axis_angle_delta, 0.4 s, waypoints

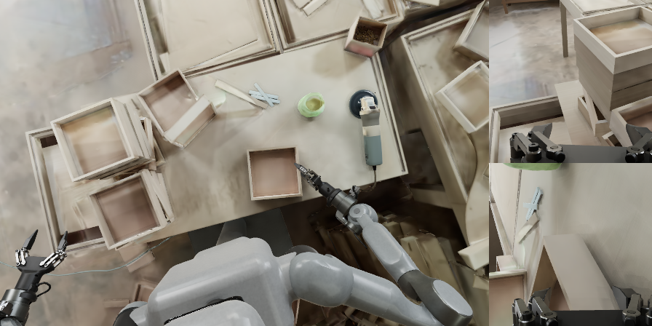R 216 -361 44, 77 42 -48, -42 -23 -88, 74. L 291 455 320, 76 -31 -57, -38 -93 0, 89. Camera 268 -152 1215, 3 -1 -100, -33 -94 0

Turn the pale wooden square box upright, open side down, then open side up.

right position: -3.7 -2.1 2.6; rotation: -0.06 0.54 -0.84 0.6; gripper: 8.5
